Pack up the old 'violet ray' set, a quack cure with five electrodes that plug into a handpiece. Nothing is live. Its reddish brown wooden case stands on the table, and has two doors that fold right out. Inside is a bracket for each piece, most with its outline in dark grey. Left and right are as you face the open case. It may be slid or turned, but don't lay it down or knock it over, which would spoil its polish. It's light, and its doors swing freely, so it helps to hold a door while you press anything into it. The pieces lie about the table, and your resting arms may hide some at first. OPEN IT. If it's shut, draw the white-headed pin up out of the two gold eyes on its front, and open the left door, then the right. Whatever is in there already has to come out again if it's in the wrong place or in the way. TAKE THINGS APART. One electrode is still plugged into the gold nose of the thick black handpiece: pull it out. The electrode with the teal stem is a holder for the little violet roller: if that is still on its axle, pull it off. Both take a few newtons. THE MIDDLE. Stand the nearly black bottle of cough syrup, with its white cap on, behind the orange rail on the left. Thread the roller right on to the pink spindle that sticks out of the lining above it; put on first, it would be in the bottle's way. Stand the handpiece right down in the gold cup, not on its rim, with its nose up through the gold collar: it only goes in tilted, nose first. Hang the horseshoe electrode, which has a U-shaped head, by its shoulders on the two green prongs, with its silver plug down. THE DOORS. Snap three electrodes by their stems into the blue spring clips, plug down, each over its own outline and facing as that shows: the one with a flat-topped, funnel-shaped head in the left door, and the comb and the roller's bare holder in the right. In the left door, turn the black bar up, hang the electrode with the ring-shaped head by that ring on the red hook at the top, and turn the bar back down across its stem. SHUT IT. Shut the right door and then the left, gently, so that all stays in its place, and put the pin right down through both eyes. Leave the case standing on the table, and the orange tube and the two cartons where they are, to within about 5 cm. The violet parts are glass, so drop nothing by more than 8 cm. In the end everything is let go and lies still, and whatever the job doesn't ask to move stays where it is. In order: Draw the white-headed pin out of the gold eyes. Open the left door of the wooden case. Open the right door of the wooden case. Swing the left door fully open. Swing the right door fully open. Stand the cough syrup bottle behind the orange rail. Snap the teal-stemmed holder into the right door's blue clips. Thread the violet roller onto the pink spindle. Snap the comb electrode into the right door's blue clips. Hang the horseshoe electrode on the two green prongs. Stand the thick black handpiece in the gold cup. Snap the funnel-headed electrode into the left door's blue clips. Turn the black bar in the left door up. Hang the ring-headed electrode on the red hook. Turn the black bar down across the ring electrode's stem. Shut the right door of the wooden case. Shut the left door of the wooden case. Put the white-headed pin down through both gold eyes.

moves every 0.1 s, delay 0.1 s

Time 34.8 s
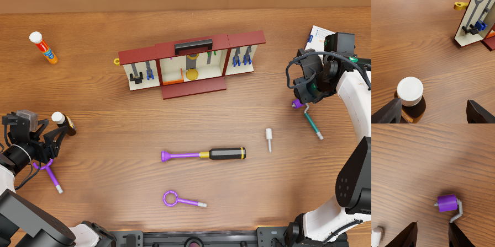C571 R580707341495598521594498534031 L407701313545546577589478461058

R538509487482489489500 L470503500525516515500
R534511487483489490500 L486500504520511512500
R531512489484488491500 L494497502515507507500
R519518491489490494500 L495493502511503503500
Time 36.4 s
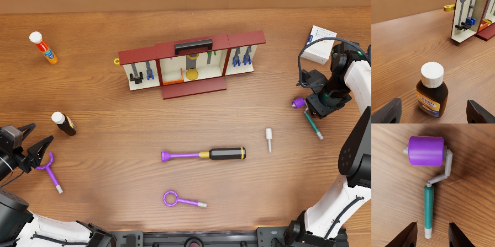C571 R592719332503600494587500549031 L400702312552534579584499445058

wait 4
L506505511501506499500
L513510522503513498500
L517512525504515498500
L518511524506514500500
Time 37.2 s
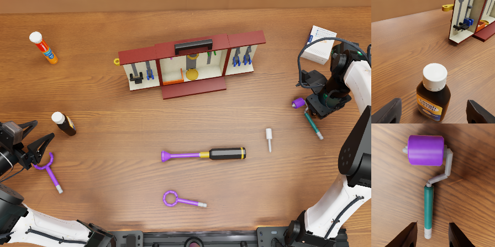C571 R592719332504600494587500549031 L402705317560532573579495438058

L515505518507510501500
L514503516506508500500
L513502512505506499500
L512501510504505499500
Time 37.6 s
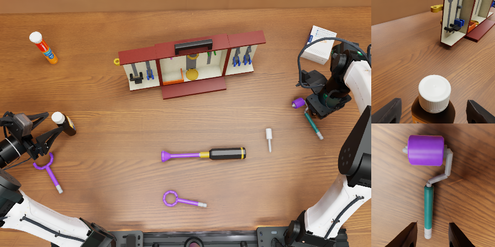C571 R592719332504600494587500549031 L405708323566529569573498432058

L508501507503503499500
L506500505502502499500
L504499504
L504499503
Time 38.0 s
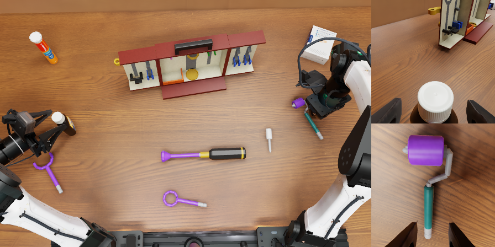C571 R592719332504600494587500549031 L406708324567527569572498431058

L505499503
L505500502
L505500502
L504500501
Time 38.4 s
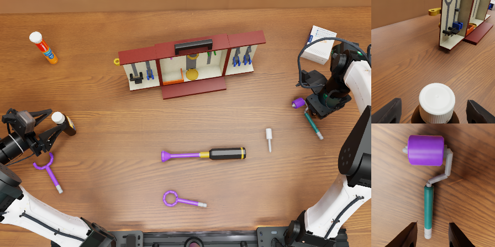C571 R592719332504600494587500549031 L407708324568527569572498430058

L503500501
hold
hold
hold
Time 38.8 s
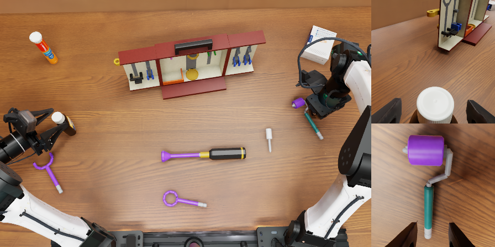C571 R592719332504600494587500549031 L407708325568526568571499430058

hold
L500500499500500500460
L500500499500500500460
L500500499500500500464
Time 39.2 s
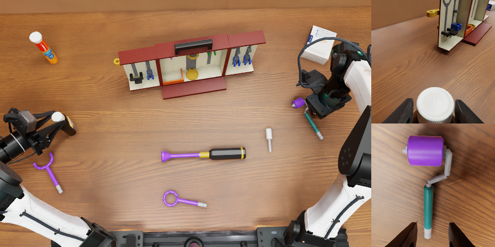C571 R592719332504600494587500549031 L407708325568526568571499430028

L500501499500500500473
L500501499500500500473
L500501499500500500473
hold
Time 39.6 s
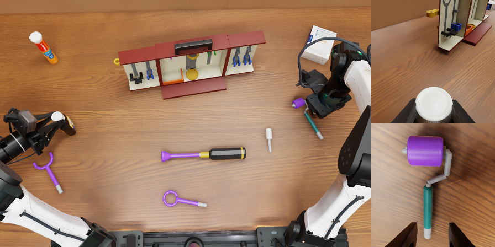C571 R592719332504600494587500549031 L407708325568526568571500429028

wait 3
L501481499
L502461499499499499490
L516460503500492501490
R500500499 L529462508502486503490
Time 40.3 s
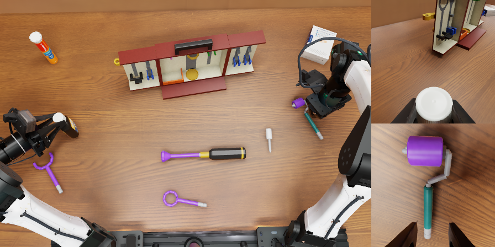C571 R592719332504600494587500549031 L408704325566527570572505431028

L549469507494478492490
L557481507486472479490
L559489509485467477490
L561487512486463477490
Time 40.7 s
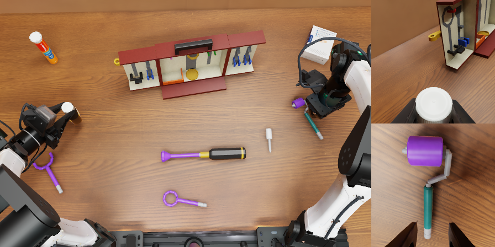C571 R592719332504600494587500549031 L422697328553527580579518441028

L559485514489459477490
L549487516491455478490
L531497519491453481490
L515502524493451488490
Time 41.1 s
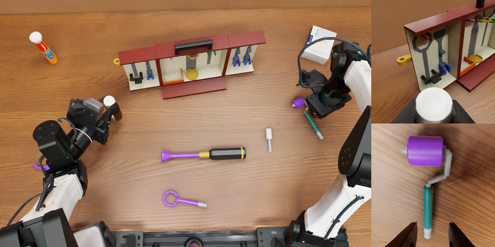C571 R592719332504600494587500549031 L451694332538528588591503459028

L512495527498451493490
L513488528504452495490
L513483529507452497490
L514482526509452498490
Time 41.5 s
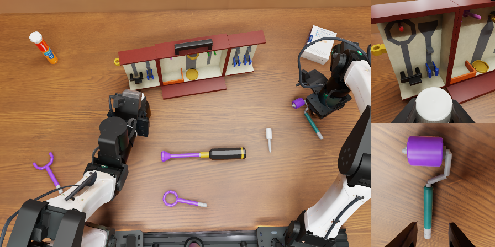C571 R592719332504600494587500549031 L468699338511535593599501488028

L516485521509453498490
L518486518510454497490
L520482518512456496490
L523478519515458495490
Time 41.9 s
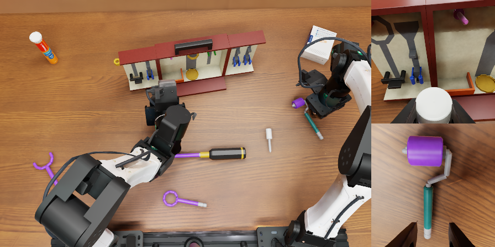C571 R592719332504600494587500549031 L483703345478537590598509520028

L508474525516468493490
L494472530517477491490
L487475524513485494490
L489480518510489496490
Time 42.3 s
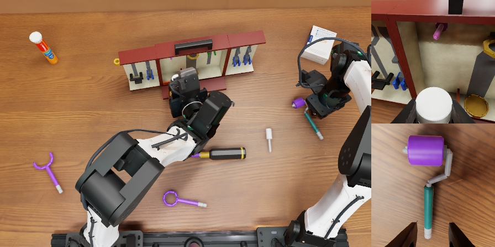C571 R592719332504600494587500549031 L488701353462532587592505539028

L492483510508491498490
L493483507508492498490
L491482505508492498490
L491482504507492498490
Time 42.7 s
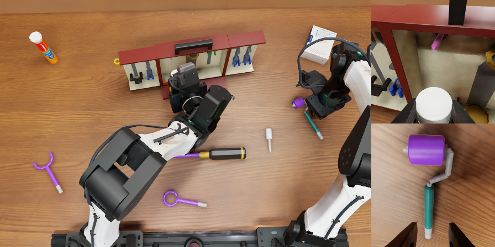C571 R592719332503600494587500549031 L489702354461531587592504540028

L491482504507493498490
L491482504507493498490
L491485503506493498490
L493488502505495498490
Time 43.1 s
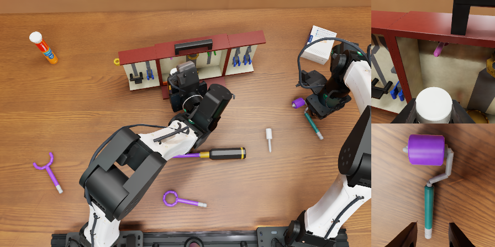C571 R592719332503600494587500549031 L488699355458529586590502543028

L495492501503497499490
L498495500
L499497500
L500497500
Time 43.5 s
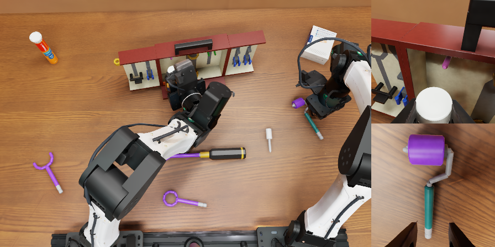C571 R592719332503600494587500549031 L486698355456527586589501546028

L500497500
L500497500
L501497500
L501497500
L501498500
L501498500
L501498500
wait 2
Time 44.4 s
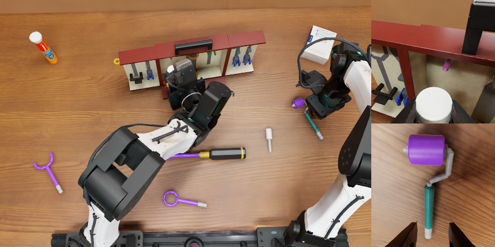C571 R592719332503600494587500549031 L486697355456526586589500546028

hold
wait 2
L500501507501500500490
L499502514
L498503518
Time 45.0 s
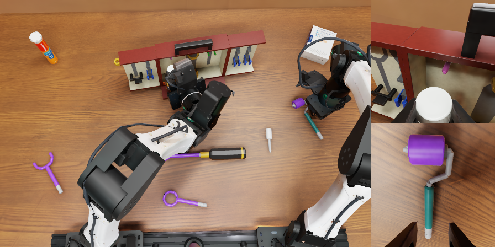C571 R592719332503600494587500549031 L486696357456525586589497546028

L498508518
L499515517497501503490
L499516518497501503490
L499518517497501503490
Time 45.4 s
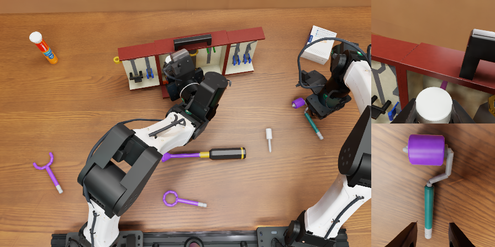C571 R592719332503600494587500549031 L485693362455523586588495547028

L499519516496502503490
L500519512495502504490
L501519509495502504490
L502519506496501503490
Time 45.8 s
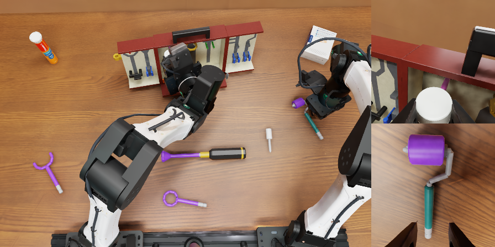C571 R592719332504600494587500549031 L484693365456523586588495547028

L502519504496501503490
L502519503496501503490
L502519503496501503490
L502519503496501503490
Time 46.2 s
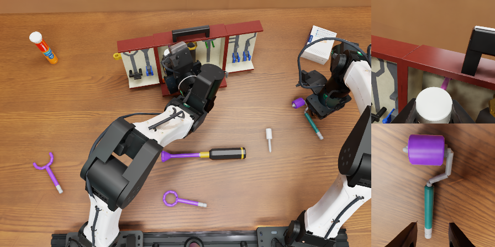C571 R592719332504600494587500549031 L484694366455524586588495547028

L502516502496501503490
L501508501
hold
hold
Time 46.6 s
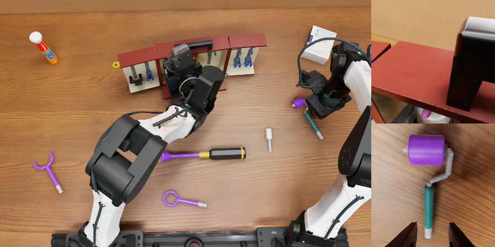C571 R592719332504600494587500549031 L485698366456525586589499546028

hold
L497508497499500501490
L495515494498500501490
L494518493497500501490
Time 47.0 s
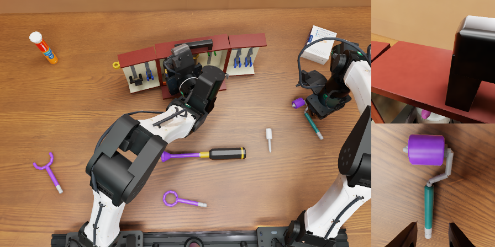C571 R592719332504600494587500549031 L485698367456525586589499546028

L494521492497500501490
L495522492
L496522492
L496521492
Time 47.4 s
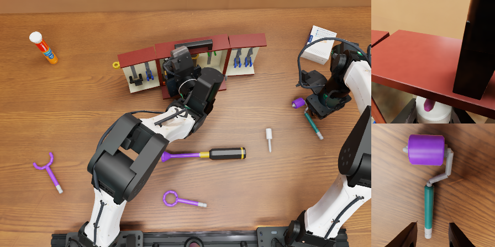C571 R592719332504600494587500549031 L484701366456526586589499546028

L496517492
L496514493
L499506497499500500490
L502500500500500499490
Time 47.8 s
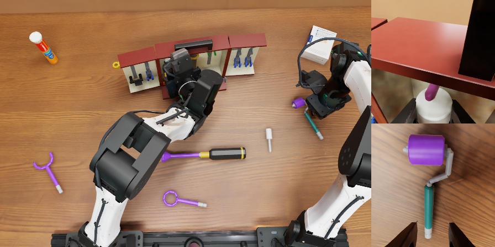C571 R592719332504600494587500549031 L484703366456526586589499546028

hold
hold
hold
hold
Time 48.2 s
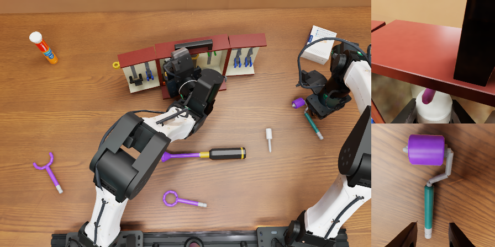C571 R592719332504600494587500549031 L484702366456526586589499546028

hold
hold
hold
L500501499500501500514
L501501499500501500511
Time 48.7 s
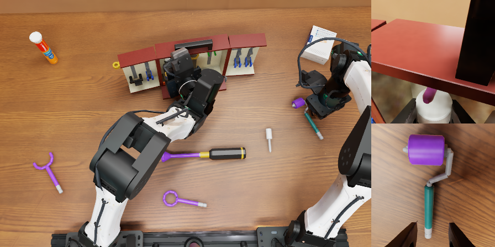C571 R592719332504600494587500549031 L484702366456526586589499546029

L500501499500500500509
hold
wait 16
R499513498500502499500 L505498484500500501500
R499525496500504499500 L510495467501499502500
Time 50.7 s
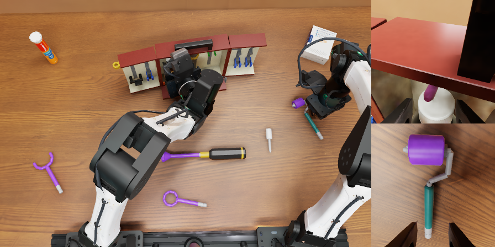C571 R592720332504600494587499549031 L484704365456527586589499546039

R498529494498503500500 L508490458501500501500
R498526495497503500500 L504479458502501499500
R499525497498503500500 L480470462502504496500
R499527495497503501500 L461468462500507495500
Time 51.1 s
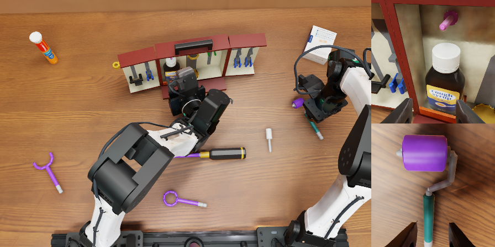C571 R592725332505600497588497548031 L485705350458529586591504542039

R498525493495502501500 L453472459496511496500
R498522494495502501500 L452477460493513498500
R499518495496502501500 L456480459492515498500
R499516495496502501500 L460483459492516498500
